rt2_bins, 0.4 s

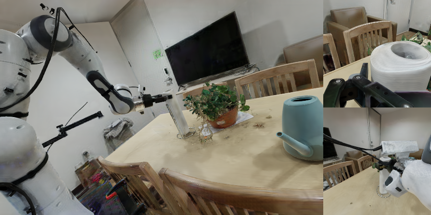R 667 214 260, 90 -37 -21, -38 -92 -1, 84. Camera 159 -549 426, 47 85 -22, 75 -52 -40

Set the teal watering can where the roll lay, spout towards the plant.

0 97 138 161 130 129 123 0
